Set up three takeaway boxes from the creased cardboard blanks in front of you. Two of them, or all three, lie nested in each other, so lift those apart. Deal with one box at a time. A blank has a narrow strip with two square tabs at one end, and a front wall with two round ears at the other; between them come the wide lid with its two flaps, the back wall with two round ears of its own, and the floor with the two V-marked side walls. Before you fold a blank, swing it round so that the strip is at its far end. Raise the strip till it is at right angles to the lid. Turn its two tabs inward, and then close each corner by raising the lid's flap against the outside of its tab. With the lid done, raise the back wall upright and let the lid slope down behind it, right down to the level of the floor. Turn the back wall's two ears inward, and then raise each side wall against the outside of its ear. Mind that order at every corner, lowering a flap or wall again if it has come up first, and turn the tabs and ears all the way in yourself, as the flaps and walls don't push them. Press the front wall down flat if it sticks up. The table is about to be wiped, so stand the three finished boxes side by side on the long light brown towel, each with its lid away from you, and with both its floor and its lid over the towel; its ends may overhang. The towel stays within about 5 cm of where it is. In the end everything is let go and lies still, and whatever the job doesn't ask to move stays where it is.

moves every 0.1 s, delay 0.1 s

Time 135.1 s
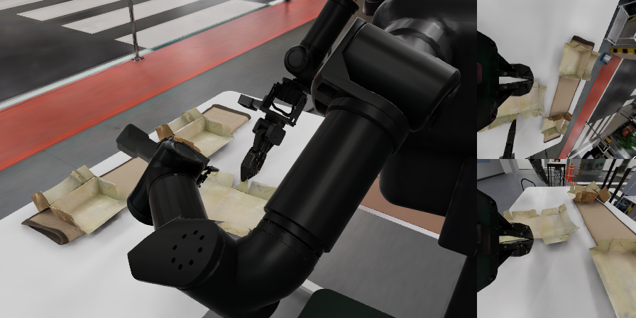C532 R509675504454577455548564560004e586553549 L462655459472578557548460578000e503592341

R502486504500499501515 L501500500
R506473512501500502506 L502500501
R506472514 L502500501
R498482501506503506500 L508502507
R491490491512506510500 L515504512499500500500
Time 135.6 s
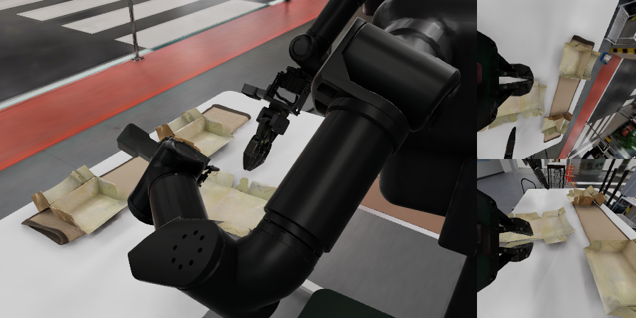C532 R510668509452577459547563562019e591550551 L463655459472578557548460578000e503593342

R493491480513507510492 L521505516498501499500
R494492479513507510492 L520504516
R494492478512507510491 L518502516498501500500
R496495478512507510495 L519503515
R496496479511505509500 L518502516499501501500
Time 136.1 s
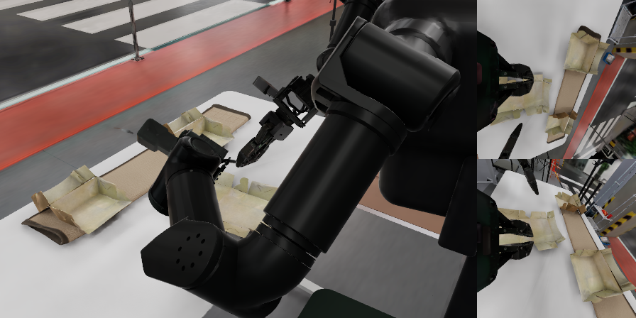C532 R505664506433574489546553571011e594555551 L472657466473580554548463579000e504598348

R499499480508504506500 L515502512
R498499484507503505500 L512502510499500500500
R499499487504501503500 L506501506
R499500490503501503492 L506500506
R497498494504502504492e492514493 L504501504499500500500
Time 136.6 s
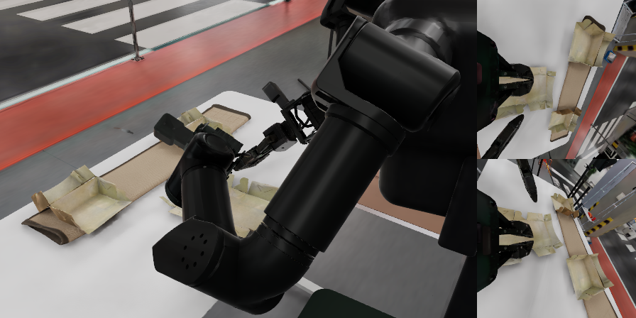C532 R503662501426566506547546575005e583565546 L478658471473581553549465580000e505602353

R498499491504502503500 L506501505
R497498493504502504500 L505501505
R495497492504501504500 L506502505499500500500
R497500493504501503500 L505502504
R497499493502500502500 L503501503
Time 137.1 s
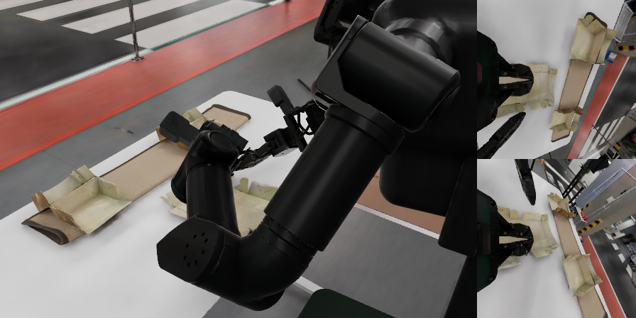C532 R502662499423562514548542577000e579571543 L480659473473581552549465580000e505604355

R499500495
R499498498
R499498498
R499498498
R499498498
R499498498
R499499499
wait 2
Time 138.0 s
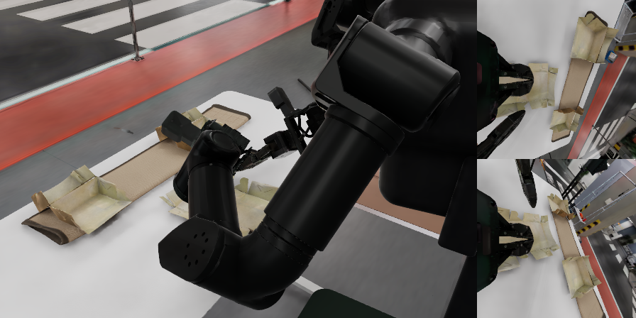C532 R501662498422561515547542577000e577572541 L481659474473581552549466580000e505604357

hold
R491506501500499500500 L489501509498500498500
R482513503500498500500 L477502519497500495500
R481512504500498501500 L473498522498500496500
R481512504500497501500 L472498521497499496500
R480515504500497500500 L473500523497499494500
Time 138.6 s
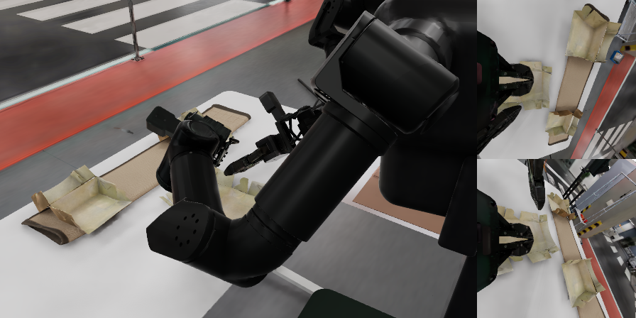C532 R496666499421561512545543579000e576573540 L473660480478585548547466582000e501603366

R481513505501498500500 L474499521497499495500
R485513503 L474502521498500496500
R487515502500498500500 L476507524498501496500
R490514501 L479507521498500497500
R493514502 L481511521498500498500
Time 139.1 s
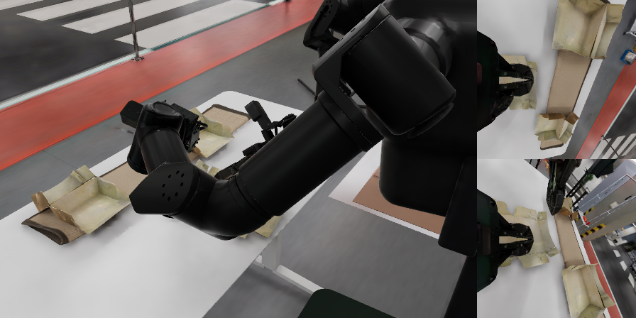C532 R487674501421561509542542580000e574576538 L461663492486589544543466583000e494598385

R495515500 L482519521
R498513500 L487516515499500499500
R499509500 L494522505
R500507499 L498531501
R500506499 L502533498
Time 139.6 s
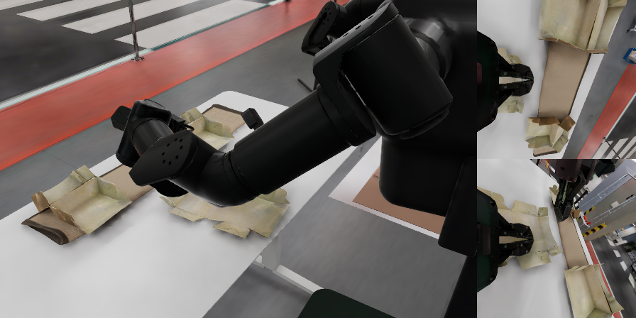C532 R486678501421560509542542580000e573579536 L455671499487589544543466583000e493594396

R501505499 L506518496
R502505500 L508506495
R502504500 L510497495
R503504500 L511494494
R503504500 L512490494
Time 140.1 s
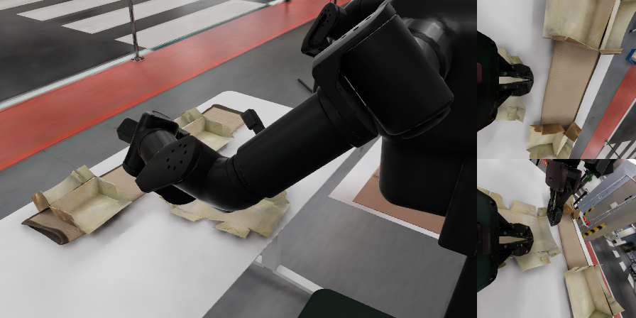C532 R485678501420560509541543580000e573580535 L458676497486589543543466584000e495597394

R503504500 L515489493
R503504500 L518492491
R502504500 L520495490
R502504500 L515499492
R503504500 L508501496
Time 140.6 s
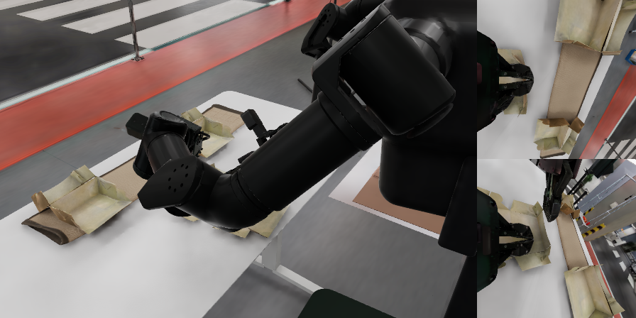C532 R485678501420560509541543580000e573580535 L466672493487589543543466584000e496599387

R503504500 L494488493500504503521
R503504500 L486477489500508506521
R503504500 L484476491501507506518
R503503500 L495485488502507507522
R503503500 L504493483502508507517
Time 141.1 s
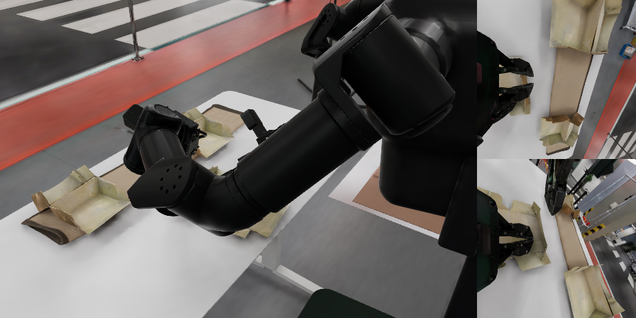C532 R485678501420560509541543580000e573580535 L462666490484588545553469579021e494598383

R503504500 L509499481501508506512
R503504500 L507501489500505503505
R503504500 L506500491500504502516
R503503500 L505499491501504503515
R503503500 L504500490500504503512
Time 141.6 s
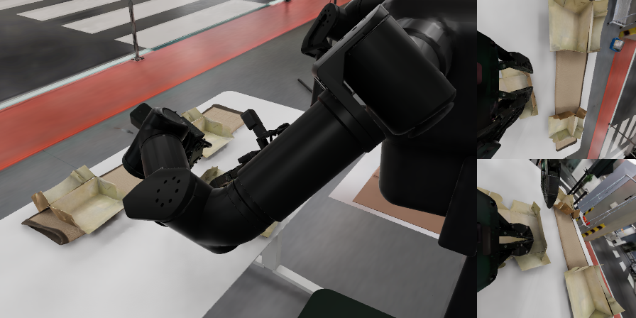C532 R485678501420560509541543580000e573580535 L464664483481585548563473573045e493597373

R503504500 L506501492500503502505
R503504500 L505500492501503502500
R503504500 L505500491501504502500
R503503500 L503500491500503503500
R503503500 L503500495
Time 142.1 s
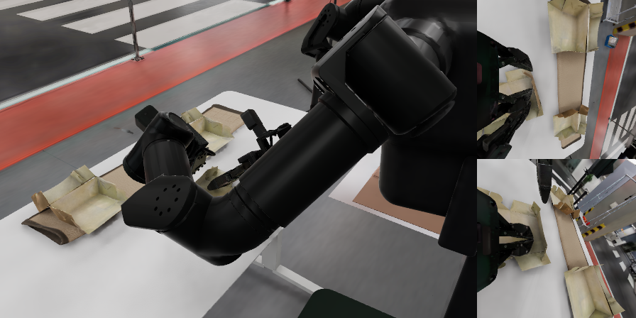C532 R485678501420560509541543580000e573580535 L465663480480584550568475569049e494597368

R503504500 L503501498
R503504500
R503504500
R503504500
R503504500
R503504500
R503503500
R503503500
R503504500
R503504500
R503504500
R503504500
R503503500
R503503500 L502514499
R503504500 L503529498
R503504500 L506526498
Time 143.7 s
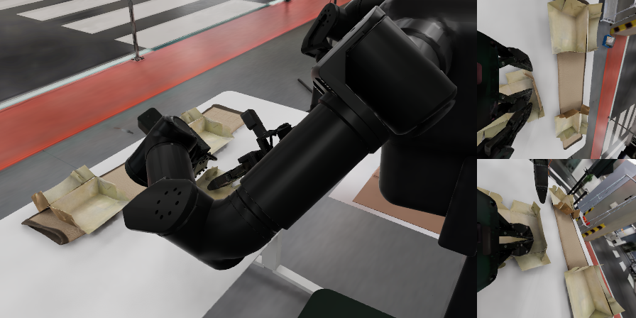C532 R485678501420560509541543580000e573580535 L466666479479584551569476568049e495597367

R503504500 L506513501
R503503500 L508503508
R503503500 L512501510
R503504500 L515501512500497499486
R503504500 L514500512500494500486
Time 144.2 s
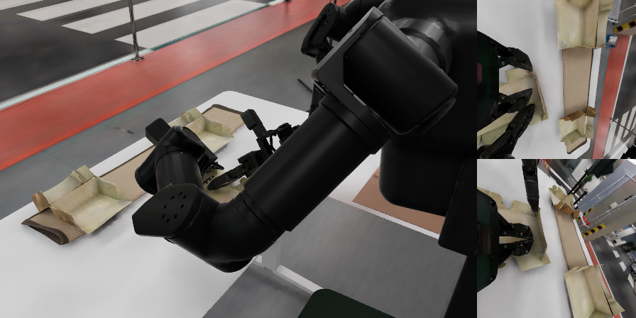C532 R485678501420560509541543580000e573580535 L469672481478584549568477570048e497600369

R503503500 L514500511501494499485
R503504500 L511500509501494499492
R503504500 L503497499504493497515
R503504500 L499493493507493494517
R503504500 L491495487507492494534
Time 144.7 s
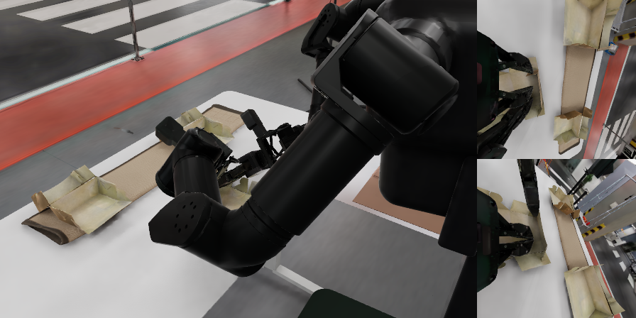C532 R485678501420560509541543580000e573580535 L473671483475583550559472576041e501604369

R503504500 L489497489507491495525
R503503500 L491500489507491495536
R503503500 L491501488507492495526
R503504500 L494515493504493497520
R503504500 L496529499501494499510e515514506
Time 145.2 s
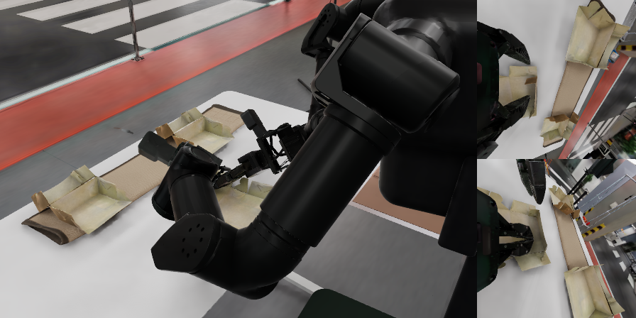C532 R485678501420560509541543580000e573580535 L468670478474578556545458579086e504605361

R503504500 L504524503
R503503500 L506511503
R503503500 L504498504500500500482
R503504500 L506495505500500500482
R503504500 L507492506494500503472
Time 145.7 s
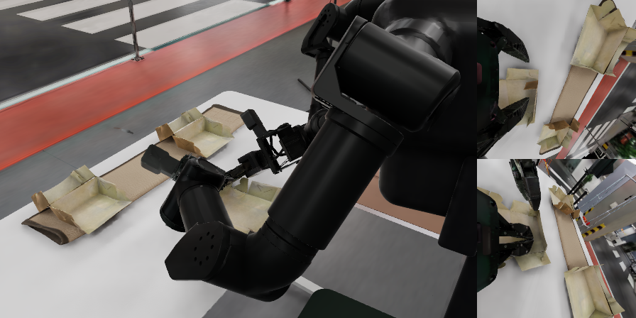C532 R485678501420560509541543580000e573580535 L469677479472579555541458581086e508609363

R503503500 L507491505488500506480
R503503500 L508490510486501508472
R503504500 L506492511485501509480
R503504500 L507494512485502508470
R503504500 L506495511484501509478
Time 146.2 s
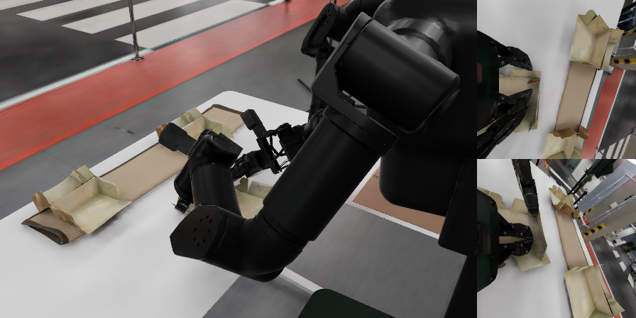C532 R485678501420560509541543580000e573580535 L472674480461586532544487589044e507610375

R503504500 L502496506486502508471
R503503500 L501497503488504506480
R503503500 L496498497488503506472
R503504500 L497497498489503506480
R504489500500497499514 L499498500494502504489
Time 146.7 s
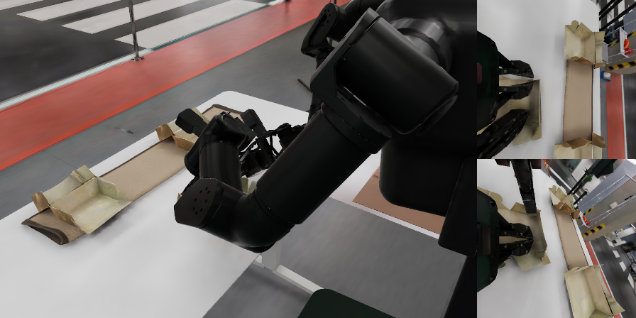C532 R485678501420560509541543580000e573579536 L472673480451586515547512587006e506609386

R506474501500495499514
R503463504500494501512
R499464516504491500528
R500470526509488498524
R498477525508492499518
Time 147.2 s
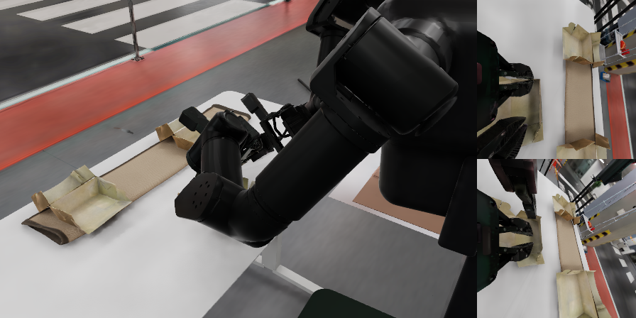C532 R488667504423563500530537588030e576566543 L471673480450585513548516586001e505608389

R492488526508490500519 Le494495500
R489498528510486499515 Le493495500
R487504530509491499512
R489509518505495500506
R495514504502497500500e497511497
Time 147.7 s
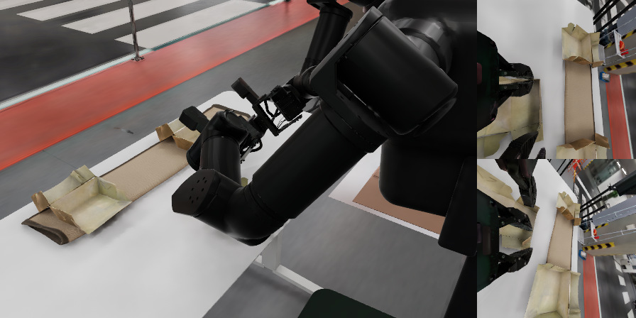C532 R485667515424565496517526595049e577557545 L471673480449585513548516586002e504607389

R499516501
R499510497
R497505496
R496500490 Le494495500
R496498486 Le493495500
